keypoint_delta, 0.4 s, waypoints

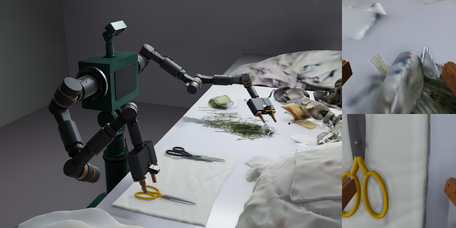R -79 718 1206, 24 97 -10, -37 0 -93, 72. L 550 746 1941, 32 53 -79, -89 -11 -43, 72. Camera 815, 0 34 94, 100 0 0

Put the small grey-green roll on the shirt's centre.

R502500501500501506497502498 L497545499497500499505500502
